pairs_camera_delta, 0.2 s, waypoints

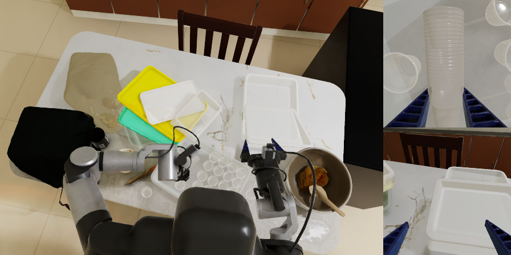R 268 53 1114, -5 -78 62, 100 -5 1, 103. L -45 184 1214, 16 22 96, 68 69 -27, 42. Camera 1218, 2 -38 -92

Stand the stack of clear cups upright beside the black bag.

L: position x=+2 y=-7 z=-13 rotation rx=+0.1 ry=+0.1 rz=+0.0 grip=-7
